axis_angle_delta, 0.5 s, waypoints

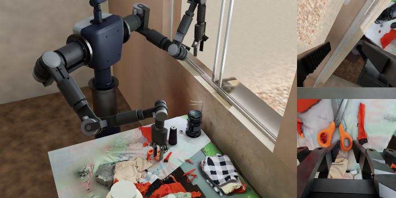R 517 -172 21, -1 -1 -100, 100 -7 -1, 32. L 420 418 361, 2 0 -100, 3 -100 0, 74. Camera 1221 -1292 1297, -47 68 -56, 82 57 0

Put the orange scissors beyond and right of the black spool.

right position: 0.1 0.1 3.1; rotation: 0.18 -0.79 0.58 0.9; gripper: 2.6
left position: -0.1 -0.1 -0.2; rotation: -0.40 0.90 0.19 0.2
